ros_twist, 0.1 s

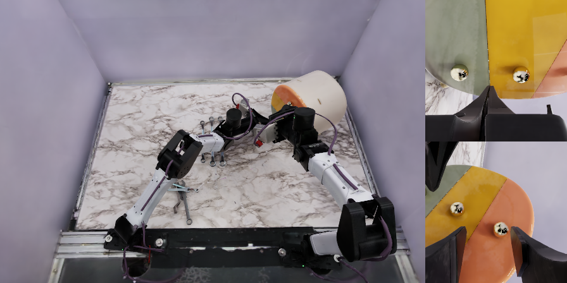R 435 -205 209, 83 34 -45, 39 24 89, 53. L 476 -189 99, 46 -89 -3, 3 -2 100, 0. Camera -150 -16 954, 52 7 -85, 9 -100 -3

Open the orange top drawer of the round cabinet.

right_twist: {linear: {x: 0.000, y: 0.000, z: 0.000}, angular: {x: 0.05, y: 0.00, z: 0.03}}
right_gripper: {position: 0.052}
left_twist: {linear: {x: -0.001, y: 0.005, z: -0.002}, angular: {x: 0.00, y: 0.00, z: 0.00}}
left_gripper: {position: 0.000}
